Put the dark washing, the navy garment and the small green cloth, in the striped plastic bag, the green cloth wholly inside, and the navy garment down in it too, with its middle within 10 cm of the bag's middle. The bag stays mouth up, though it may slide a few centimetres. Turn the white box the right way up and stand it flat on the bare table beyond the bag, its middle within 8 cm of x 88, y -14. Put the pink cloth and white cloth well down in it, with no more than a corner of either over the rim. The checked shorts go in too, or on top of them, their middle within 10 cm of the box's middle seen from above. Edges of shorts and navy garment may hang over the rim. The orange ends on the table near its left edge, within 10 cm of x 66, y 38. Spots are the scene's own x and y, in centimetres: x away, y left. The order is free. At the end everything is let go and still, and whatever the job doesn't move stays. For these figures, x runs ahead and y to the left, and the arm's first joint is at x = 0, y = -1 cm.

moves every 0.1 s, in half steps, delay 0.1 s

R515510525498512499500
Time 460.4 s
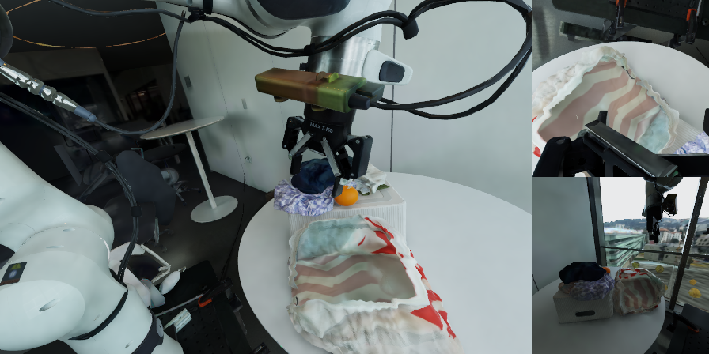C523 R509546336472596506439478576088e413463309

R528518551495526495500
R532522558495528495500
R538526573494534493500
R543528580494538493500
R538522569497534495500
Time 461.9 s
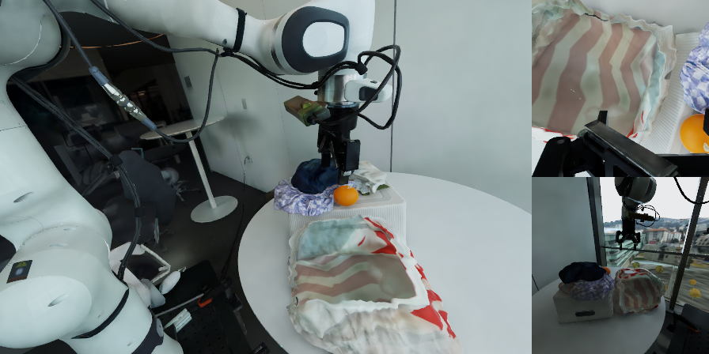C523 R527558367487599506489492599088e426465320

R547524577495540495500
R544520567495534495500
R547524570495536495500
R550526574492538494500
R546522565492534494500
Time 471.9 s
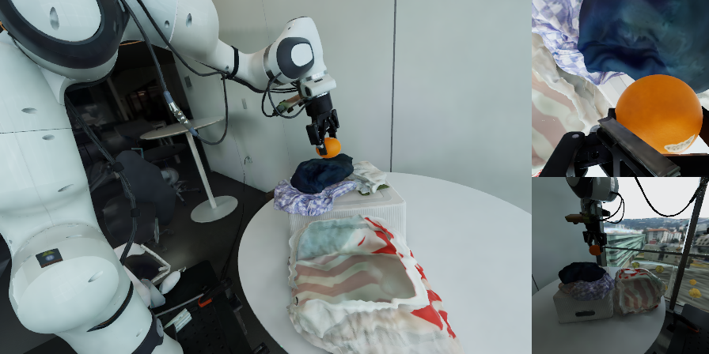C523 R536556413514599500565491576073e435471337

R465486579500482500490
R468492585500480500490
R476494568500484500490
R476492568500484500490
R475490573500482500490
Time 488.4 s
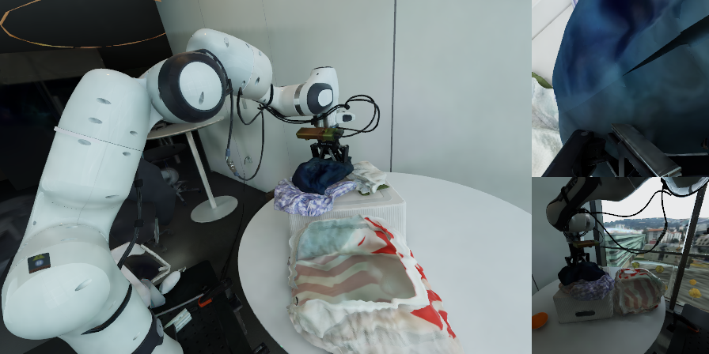C523 R543586438500600500431500572062e457494357

R497498495500498500460
R495496495
R495496497
R495496497
R496496499
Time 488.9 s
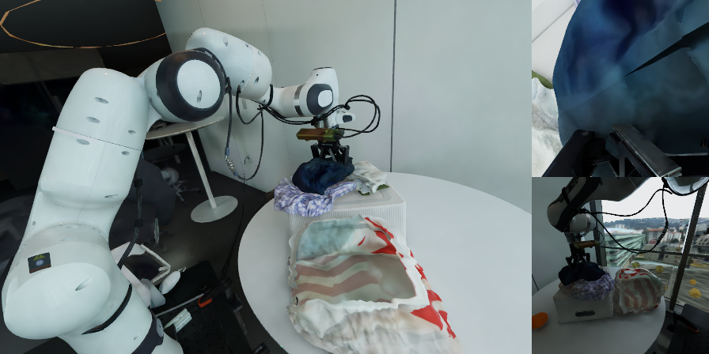C523 R543586437500600500431500572061e457494357

R498498501
hold
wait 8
R499472502
R501444502
R499418498
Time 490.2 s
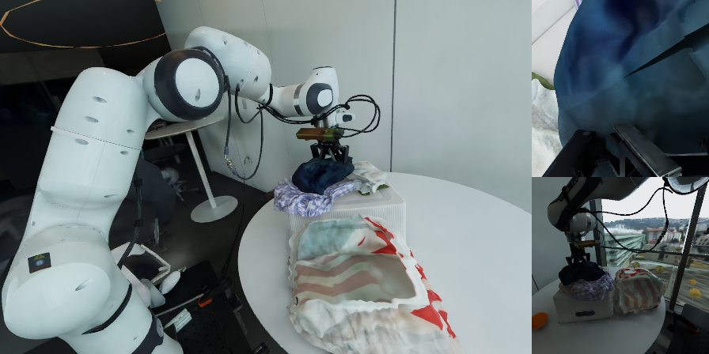C523 R543585437500600500431500572060e456493356

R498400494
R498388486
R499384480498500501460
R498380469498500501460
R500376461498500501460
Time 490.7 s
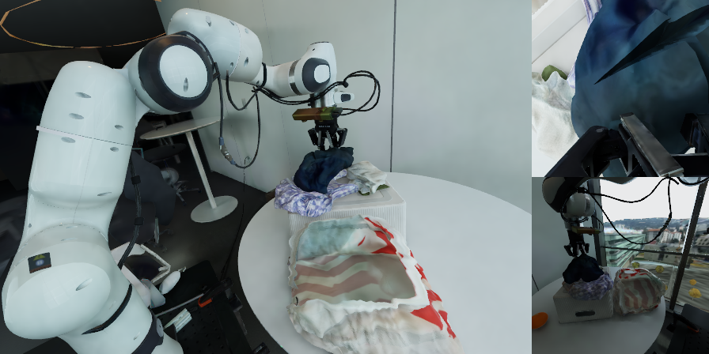C523 R542568435500600500431500572043e453489353

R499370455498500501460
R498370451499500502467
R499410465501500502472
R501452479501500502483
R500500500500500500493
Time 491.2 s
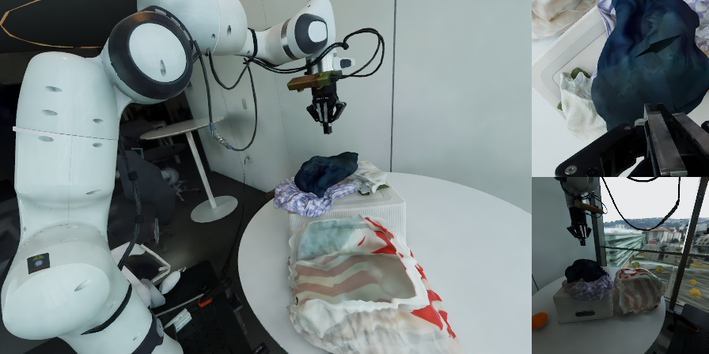C523 R541545428501600501430500572003e449483349

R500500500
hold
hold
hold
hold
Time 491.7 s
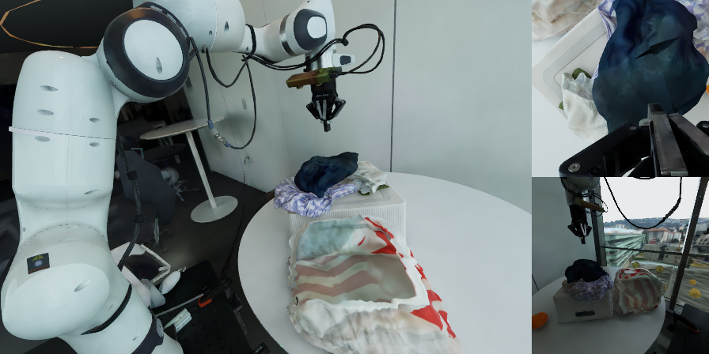C523 R541544427501600501430500572000e449482348

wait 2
R506520507500504500522
R509542512500506500522
R513562519500510500540
R517576525500512500533
R520584528500514500540
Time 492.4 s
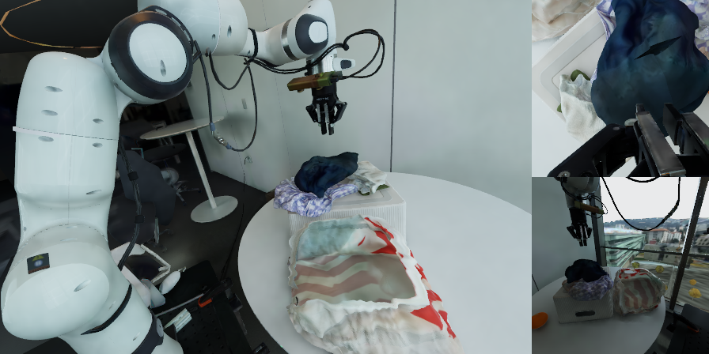C523 R541548428500600500431500573027e450484349

R518584528499514498536
R518580528501514498540
R515578527501514498537
R511578520501510498527
R508580514501508498517
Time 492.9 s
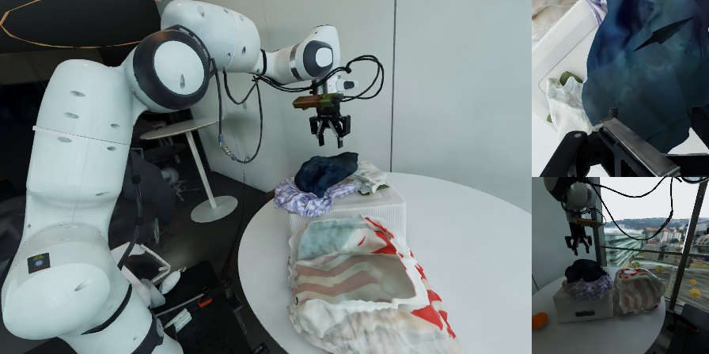C523 R543562432499600499435500576075e454488353

R505576511501506498508
R504568507501506498500
R502558506501504498500
R501540504503504495500
R501532504503504495500
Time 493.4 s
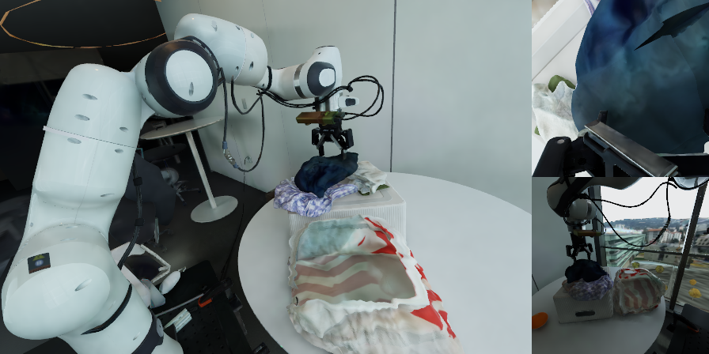C523 R544574433498600499436500577088e455491354

R499528504503504497500
R499528502
R499530502
R499530502
R501532504
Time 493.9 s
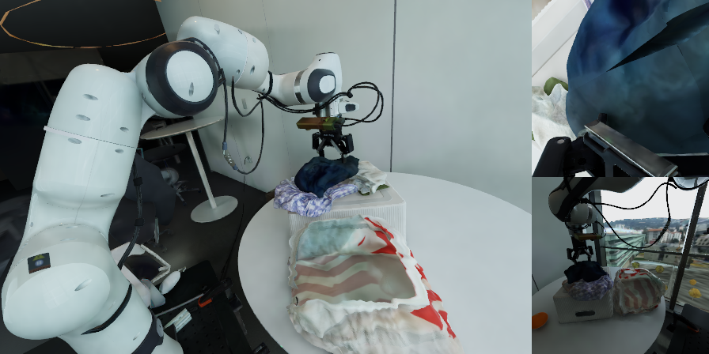C523 R544578433499600499436500577088e455491355

R501530504
R501524504
R501518504
R502512506
R502510506
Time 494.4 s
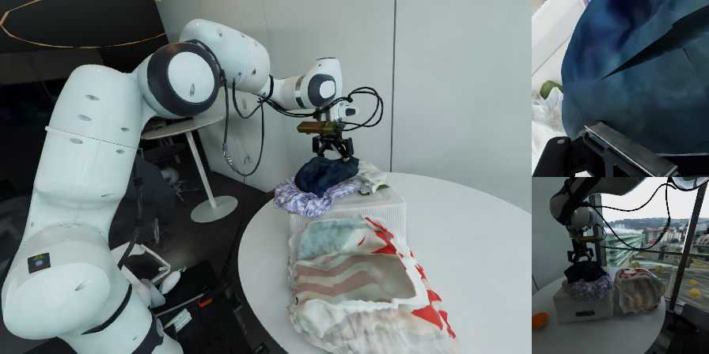C523 R544581433499600499436500577088e456492355

R502510506
R501508504
R501506502
hold
hold
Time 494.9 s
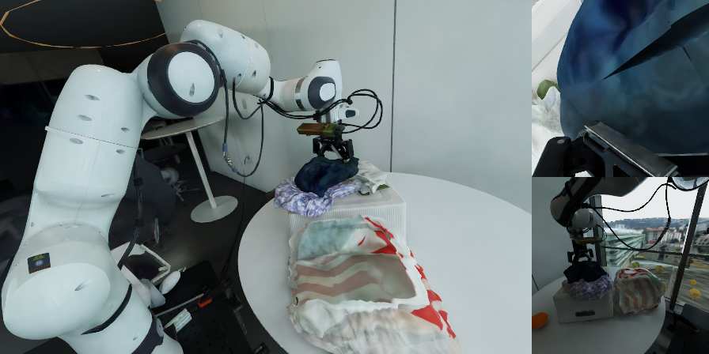C523 R544582434500600501437499578088e456492355

hold
hold
hold
hold
hold
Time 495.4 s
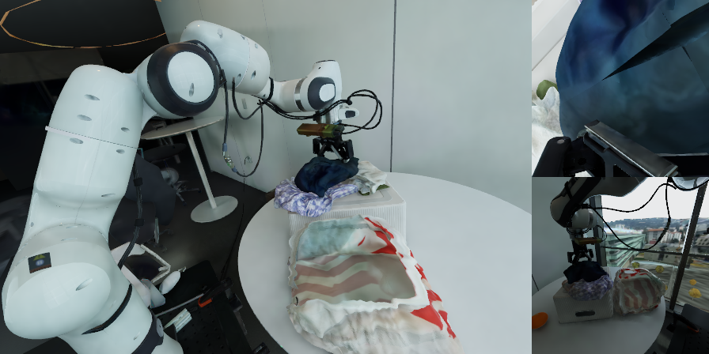C523 R544582434500600501438500578088e456492355

hold
hold
hold
hold
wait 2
R498504499
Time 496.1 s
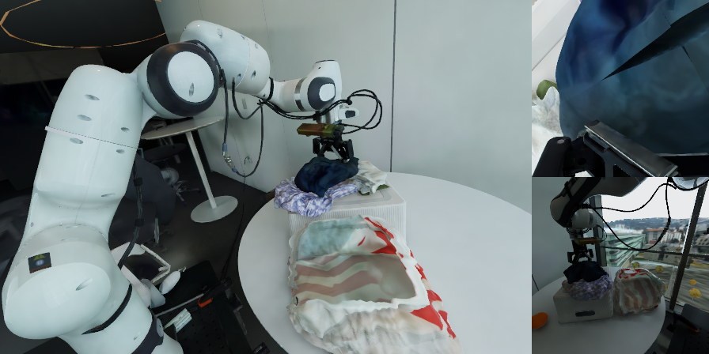C523 R544582434500600501438499578088e456492355

R498510499
R498514499
R499518498
R500522500
R500520500
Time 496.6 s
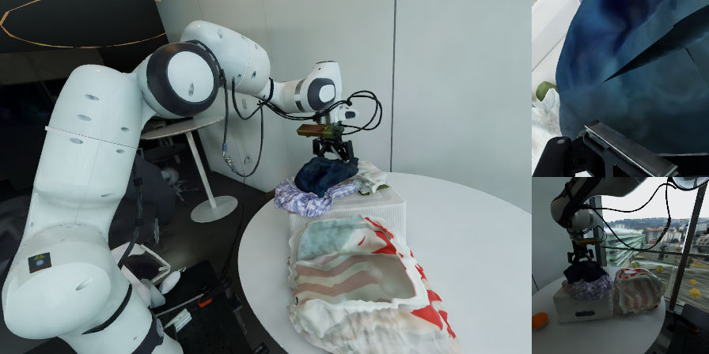C523 R544583433500600500438500578088e455492355

R500524500
R500528500
R500526500
R501530502
R501532502
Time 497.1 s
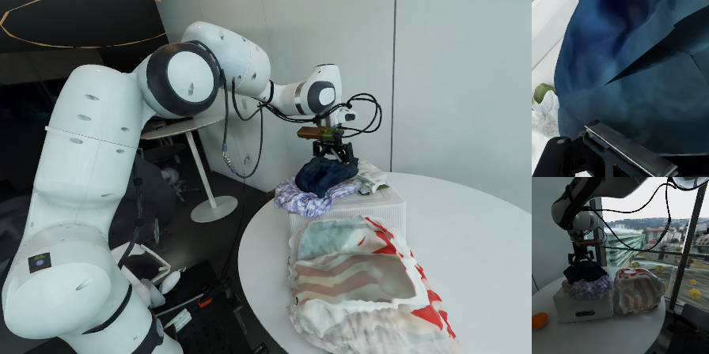C523 R544585433500600501438500578088e455492355

R501532502
R501536502
R501538502
R501538502
R502534501
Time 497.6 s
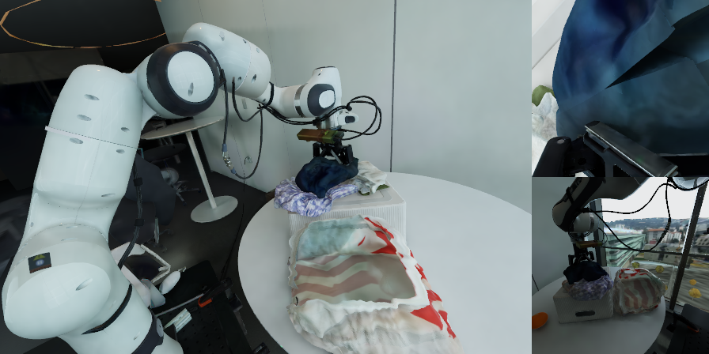C523 R544586433500600501438499578088e456492355

R502532501
R503530503
R501528504
R503528503
R503526503
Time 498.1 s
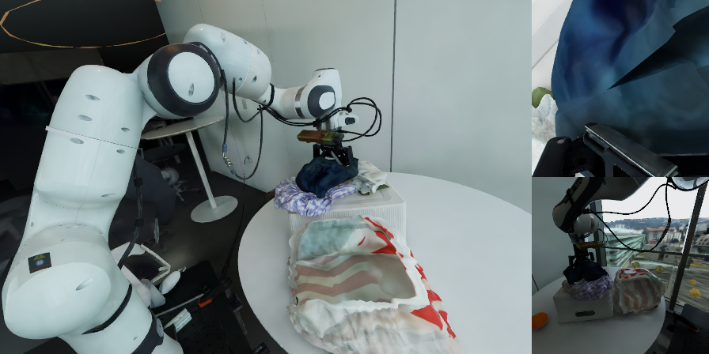C523 R544587433500600501438499578088e456492355

R503524503
R501522504
R501520504
R501518504
R501518504
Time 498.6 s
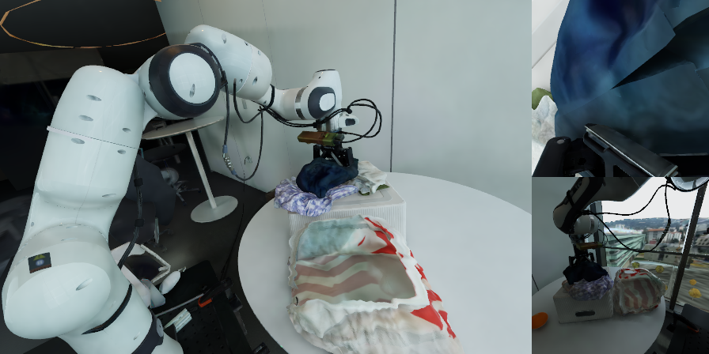C523 R544588433500600501438499578088e456492355

R501518504
R503518503
R503518503
R503518503
R503518503
R503518503
R503518503
R503518503
R503518503
R503518503
R501518504
R503518503
R503518503498500501460
R501518504498500501460
R501518504498500501460
R500516506498500501460
R500516506498500501460
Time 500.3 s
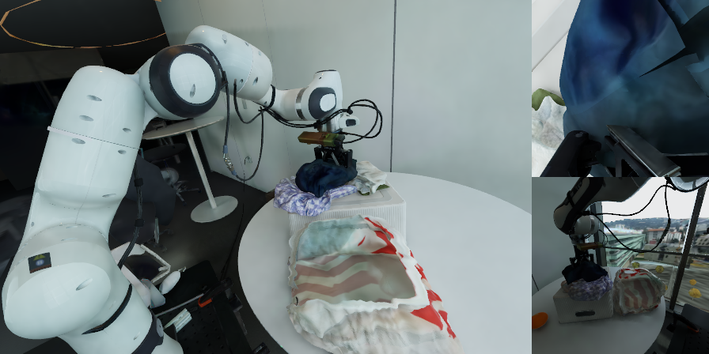C523 R544589433500600501438500578068e456492355

R500512506500500500460
R498512509500500500460
R498510509500498500460
R498510509500498500460
R498510509
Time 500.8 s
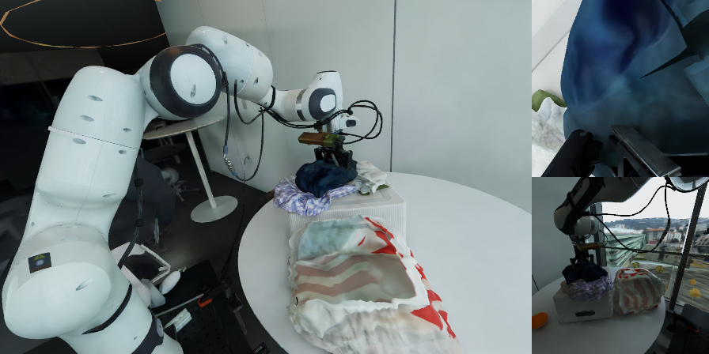C523 R544589432500600500438500578064e456493355

R500510508
R500510508
R500510508
R500510508
R500510508
R500510508
R500510508
R500510508
R500510508
R500508508
R500510508
R500498508
R500486508
R500476508
R500464506
R500454506
R499446502
R498440501
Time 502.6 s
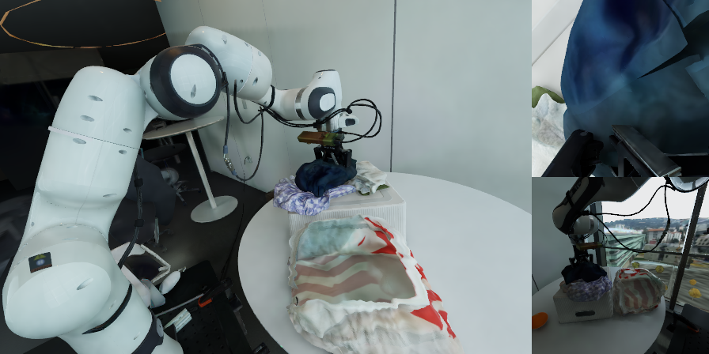C523 R544588434501600501438500578062e456492356

R499436498498500501460
R499446496498500501460
R498458494498500501460
R500468494498500501460
R500470492497502503460
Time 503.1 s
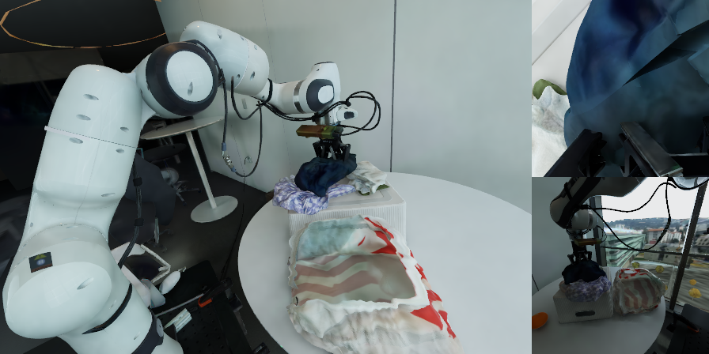C523 R544583434501600501437500578050e455491355

R500472492
R502472493
R503476495
R503482497
R503490497
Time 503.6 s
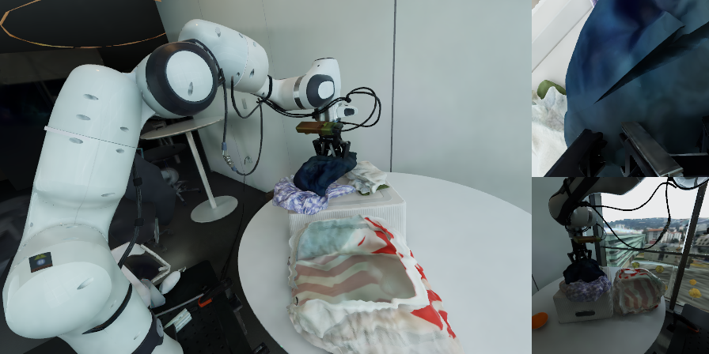C523 R544580434500600500438500578050e455491355

R503498497
hold
hold
hold
hold
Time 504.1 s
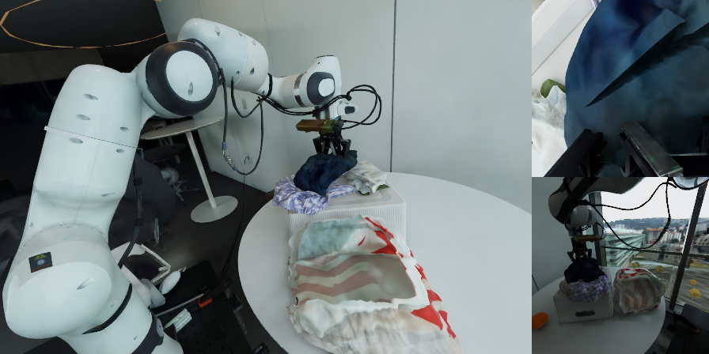C523 R544579433500600500438500579049e455491355

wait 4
R500472500
R500442500
R498412494
R497388490
R495372474
R492366463
